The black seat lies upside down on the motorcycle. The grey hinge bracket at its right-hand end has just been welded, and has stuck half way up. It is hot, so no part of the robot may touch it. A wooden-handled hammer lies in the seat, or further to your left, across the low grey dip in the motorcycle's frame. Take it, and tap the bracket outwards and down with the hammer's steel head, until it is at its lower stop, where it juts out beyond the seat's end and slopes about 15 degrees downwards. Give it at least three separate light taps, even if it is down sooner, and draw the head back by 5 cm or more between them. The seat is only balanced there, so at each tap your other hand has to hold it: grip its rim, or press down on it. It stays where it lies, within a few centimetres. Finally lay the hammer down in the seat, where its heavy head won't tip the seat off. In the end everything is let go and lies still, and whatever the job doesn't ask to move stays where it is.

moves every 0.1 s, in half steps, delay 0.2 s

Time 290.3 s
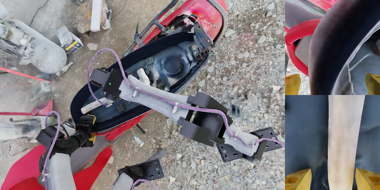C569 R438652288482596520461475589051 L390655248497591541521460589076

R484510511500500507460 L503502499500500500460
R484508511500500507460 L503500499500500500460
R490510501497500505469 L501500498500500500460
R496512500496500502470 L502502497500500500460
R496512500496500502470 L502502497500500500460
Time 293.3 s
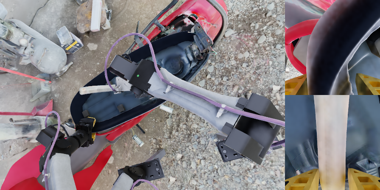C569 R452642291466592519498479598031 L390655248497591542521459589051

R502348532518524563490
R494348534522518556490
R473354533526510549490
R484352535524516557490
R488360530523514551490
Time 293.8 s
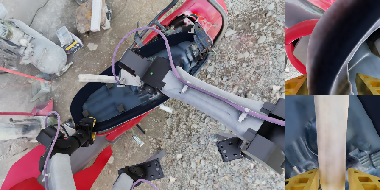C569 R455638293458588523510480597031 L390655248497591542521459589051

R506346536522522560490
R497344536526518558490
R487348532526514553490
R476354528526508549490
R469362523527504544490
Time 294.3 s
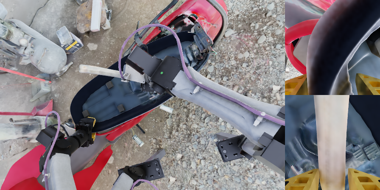C569 R460636295454585526521482596031 L390655248497591542521459589051

R487350532527514556490
R490350531528514554490
R490358529525512551490
R498360534524518552490
R509364538522524560490
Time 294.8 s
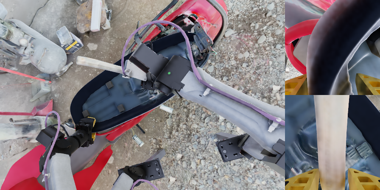C569 R460631296448580530528482594031 L390655248497591542521459589051

R525362543521532566490
R515362537522526560490
R508350540526526565490
R490356531528516557490
R503356534528520562490
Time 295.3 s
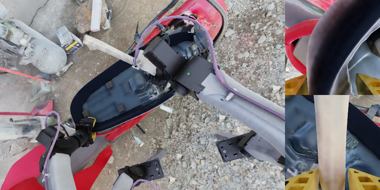C569 R467628300443573538545489589031 L390655248497591542521459589051

R516350540528526566490
R510356537528522562490
R497356531532514552490
R503348534533516557490
R498354529533512553490
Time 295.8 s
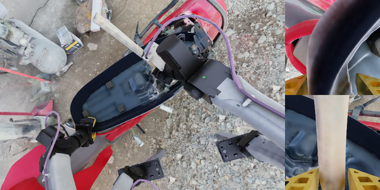C569 R472625302440566545558498581031 L390655248497591542521459589051

R519350535532520559490
R509350531533516553490
R499354528535510550490
R489356522537504543490
R505354526536512552490
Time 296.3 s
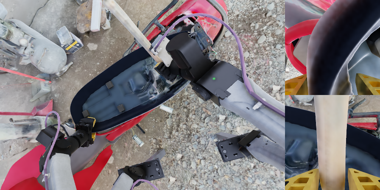C569 R476623305438560551566505575031 L390655248497591542521459589051

R508356526535512550490
R524350533536522557490
R512348531538516553490
R503348525541512548490
R495350520541506541490
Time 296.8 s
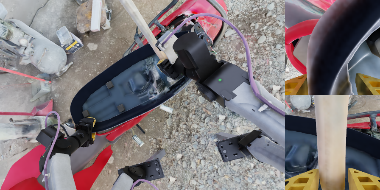C569 R480623307438556555572512569031 L390655248497591542521459589051

R491352518542504539490
R494356517541504537490
R494356517541502537490
R512358526540512546490
R529372537533524553490
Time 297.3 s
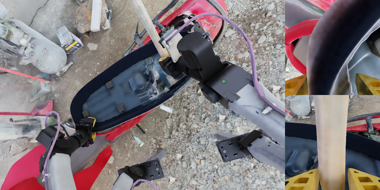C569 R480619308436551558573514567031 L390655248497591542521459589051

R542398542526530558490
R547426542518532555490
R529444534514524542490
R527440533516524540490
R526428530520524540490
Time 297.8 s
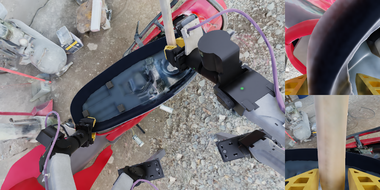C569 R488610312438534571578528556031 L390655248497591542521459589051

R532424531523524542490
R527424528525520536490
R524424526525518532490
R519424523525518529490
R521426520525518529490
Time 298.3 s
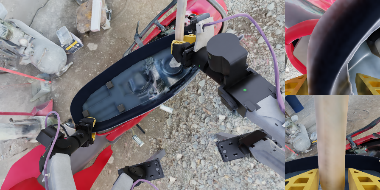C569 R493610315442528577580539546031 L390655248497591542521459589051

R523430521525518529490
R524432522523518528490
R526432523523518528490
R523430521524516526490
R516430517526512523490
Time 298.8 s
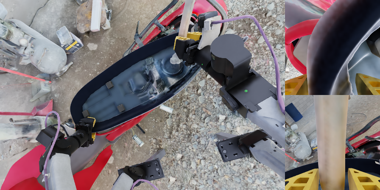C569 R496609317446524581580546540031 L390655248497591542521459589051

R511432513526508518490
R508432510526506516490
R508434510526506516490
R506434509526506516490
R504438509524506515490
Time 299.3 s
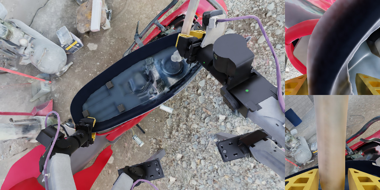C569 R497608318447522582579548538031 L390655248497591542521459589051

R502446508521504512490
R501454505518504509490
R500464504515502507490
R499472502510500506490
R497482501507500504490
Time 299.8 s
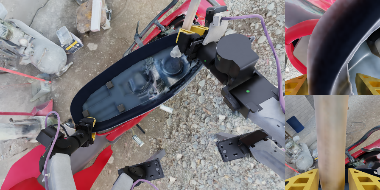C569 R498602319449513585578549539031 L390655248497591542521459589051

R498490499
hold
hold
hold
hold
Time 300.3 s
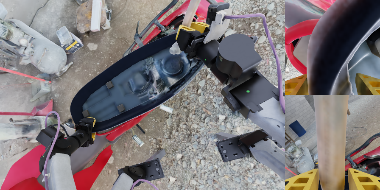C569 R498600319449509586577549540031 L390655248497591542521459589051

R521518512495506497490
R543534526492514493490
R560552539488518493490
R568566546484520492490
R551566540484516492490
R542570539481512493490
R540580543478512494490
R529572534482508496490
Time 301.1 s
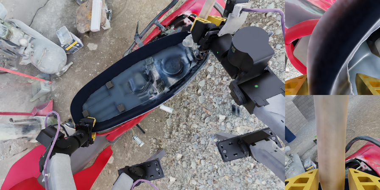C569 R510604326462513592583549528031 L390655248497591542521459589051

R514562523483504497490
R488532497489492507490
R467502478494482517490
R457472460498474529490
R447438444506468536490
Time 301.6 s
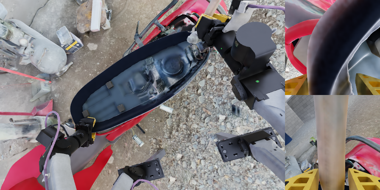C569 R514607328464515592582552523031 L390655248497591542520459589051

R461422446508468545490
R476422455508470549490
R503450476500478549490
R523474493491482549490
R535522516482492534490
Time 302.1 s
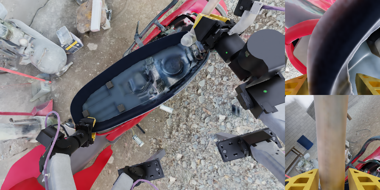C569 R510592320451497587562570537031 L390655248497591542520459589051

R532556529477498519490
R525580536474500508490
R512580533475498503490
R514592539472500499490
R517598541472502497490
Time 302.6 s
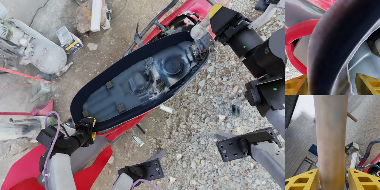C569 R519596324456496590552580529031 L390655248497591542520459589051

R523604547470504496490
R517590538474502496490
R516592535474502496490
R518594536474504496490
R519596538474504496490
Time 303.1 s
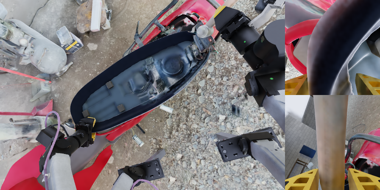C569 R524607330461507592554582517031 L390655248497591542520459589051

R516596531473504495490
R511590521471502494490
R498548496480494506490
R490512478486488519490
R490478463493484531490
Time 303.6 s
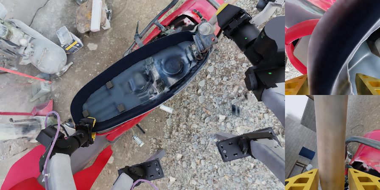C569 R526609334462507592554583516031 L390655248497591542520459589050

R489442449502480539490
R501434456504480544490
R514444469501482548490
R525482490491486546490
R529514502483488543490
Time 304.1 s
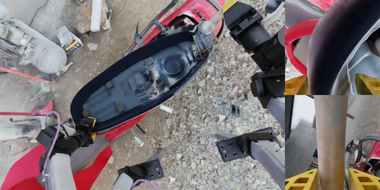C569 R528597327458493590534591523031 L390655248497591542520459589050

R517558515473490528490
R506590529467492515490
R498616541462494505490
R497610536467496501490
R498614534466498498490
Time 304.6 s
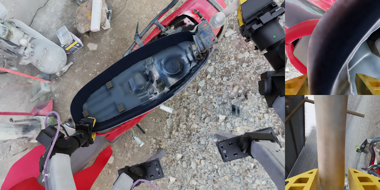C569 R533599329458492590519597518031 L390655248497591542520459589050

R500614535467500496490
R499622539464500494490
R499608532468500495490
R500608531469502493490
R499610532467502492490
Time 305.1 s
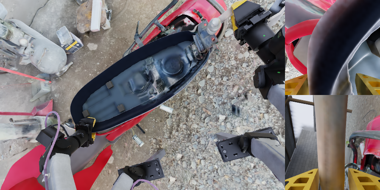C569 R533614335459505591519598503031 L390655248497591542520459589050

R499634539461502491490
R499628532460502492490
R493608519464498494490
R490536489481494500490
R488482469497490505490
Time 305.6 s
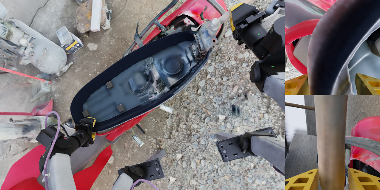C569 R535623340463512592521598496031 L390655248497591542520459589050

R489440453507488511490
R490402440519486514490
R489402442520484517490
R491420450516486517490
R493466470503488514490
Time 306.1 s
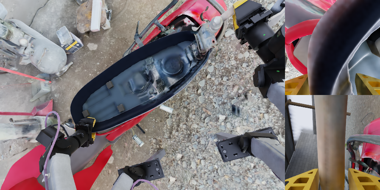C569 R535606333460497592517598510031 L390655248497591542520459589050

R492500486494490510490
R495550509482494503490
R497584524472496497490
R495612535465498493490
R496638545459500491490
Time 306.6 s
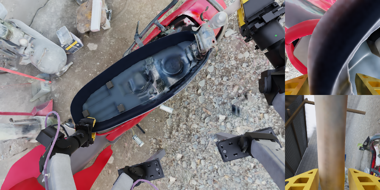C569 R534598329458489590512598518031 L390655248497591542520459589050

R495648546456500492490
R497650543454502491490
R497622531462502493490
R495622527462502493490
R492622528462500493490
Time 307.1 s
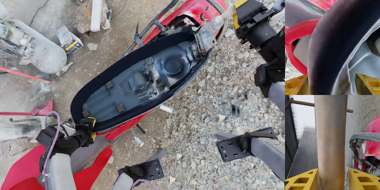C569 R535615336459505591516599502031 L390655248497591542520459589050

R490628531460500492490
R491604523466500494490
R492572514475498494490
R494512491492496498490
R494466475503494502490
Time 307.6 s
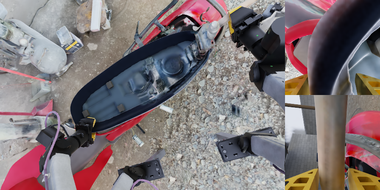C569 R535626339461514591518598492031 L390655248497591542520459589050

R491424457515492502490
R489386442526490504490
R476382436531488500490
R467400438525486497490
R471458463509488496490
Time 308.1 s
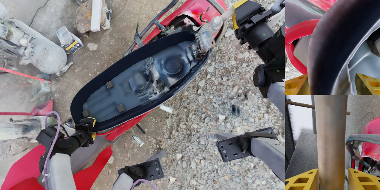C569 R534606332460497592519598511031 L390655248497591542520459589050

R476502485497488498490
R480530502488490497490
R486536508485492498490
R487534506485492498490
R486536508485492498490
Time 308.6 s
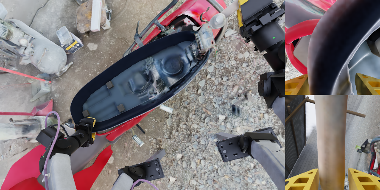C569 R533596327458488590519596522031 L390655248497591542520459589050

R489534507485494498490
R490530508488496497490
R496522507491498499490
R500510504
hold
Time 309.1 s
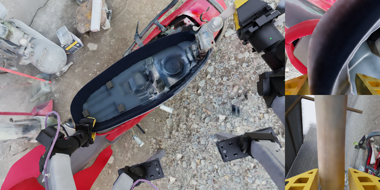C569 R531601328455494589519597516031 L390655248497591542520459589050

R500492500
R500492500
R500490500
R481492493509496485490
R462492489513490471490
R447492484519486458490
R441490481520486451490
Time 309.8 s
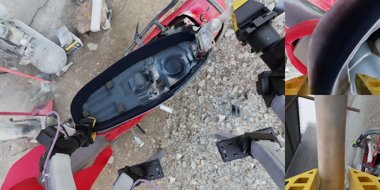C569 R528602328453496588523596517031 L390655248497590542520459589050

R443484479524486449490
R444482477525486447490
R449478476526488446490
R450478474528488447490
R450478474528490447490
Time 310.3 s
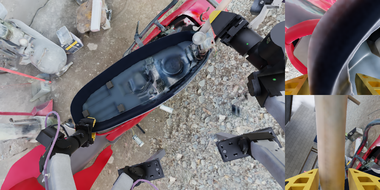C569 R515603325441504581547583531031 L390655248497590542520459589050

R455480475528490447490
R456484476528492447490
R458486477528494447490
R456490476528494447490
R456494476528494447490
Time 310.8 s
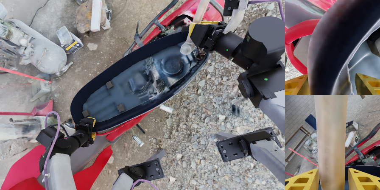C569 R502603320433513573564560548031 L390655248497590542520459589050

R457498478529494445490
R458502481527494444490
R458508484523490446490
R459516487519486446490
R461524488515480448490
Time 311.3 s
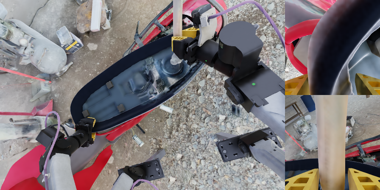C569 R489603313430524567571530563031 L390655248497590542520459589050

R460530485511476448490
R458532481511474448490
R456532476511472448490
R454534472511470448490
R455538470510470450490
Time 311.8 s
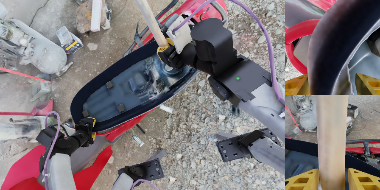C569 R478607309428541556563506577031 L390655248497590542520459589050

R457542471508470449490
R458546470509470447490
R459550471507470446490
R460552469507470446490
R463554468507470446490
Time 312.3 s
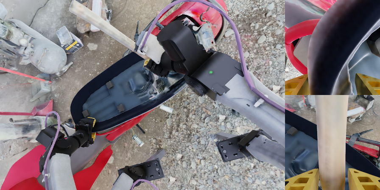C569 R465612303430557542544488589031 L390655248497590542520459589050

R467556466507470443490
R470556465507470443490
R472558465506470440490
R475560464506470440490
R481564462505470438490
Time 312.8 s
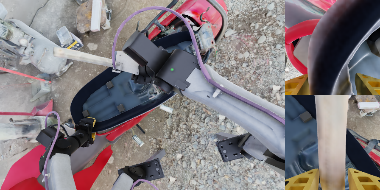C569 R451618297438572531519475595031 L390655248497590542520459589050

R485566463506470436490
R491568462506468433490
R500574465504468432490
R510578469503470429490
R533568476501480440490
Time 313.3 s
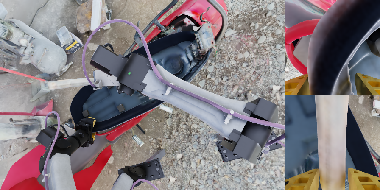C569 R436625291451584524491468594031 L390655248497590542520459589050

R550572483501484444490
R564572487501488449490
R560568494502490454490
R551564496503492457490
R548560494501492461490
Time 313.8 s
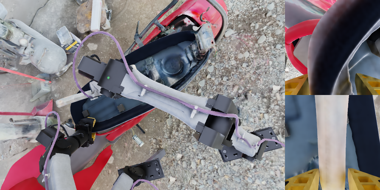C569 R433633289463590521475468591031 L390655248497590542520459589050

R547556491501494461490
R548552490500494462490
R550546491499494464490
R552544492499494464490
R552544492499496464490
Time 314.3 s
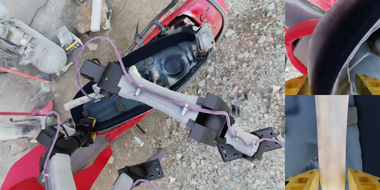C569 R432638289467592521469469590031 L390655248497590542520459589050

R555540491500496465490
R557538490500498465490
R557534490499498467490
R557532490497500466490
R557534490497500466490
